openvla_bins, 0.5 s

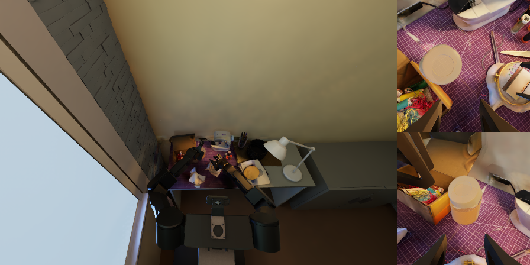R 110 210 1245, -63 -35 69, 74 -53 40, 39. L 14 168 1236, 35 13 93, 82 44 -37, 40. Camera 1216, -2 -63 -78

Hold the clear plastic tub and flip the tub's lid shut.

128 128 128 128 128 128 101 125 132 119 135 128 121 102
